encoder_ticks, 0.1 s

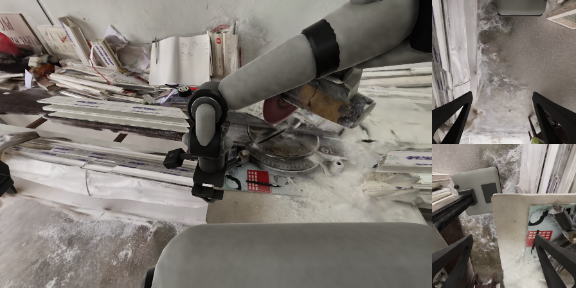R joints -100 10 -93 -109 106 60 12, 289 71 86, 0 0 -100, 99 -16 0, 87. L joints -124 119 -109 -102 -5 -23 -89, 183 480 172, 0 0 -100, -100 1 0, 87. Torso joints 640. Base. Camera 63 61 468, 70 0 -72, -1 -100 -1
905,2167,990,808,3254,2728,2186,87,638,3402,802,885,1995,1788,1036,87,640,0,0,2048

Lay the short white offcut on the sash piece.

905,2167,990,808,3254,2728,2186,88,638,3402,802,886,1995,1789,1036,88,640,-3,-9,2051
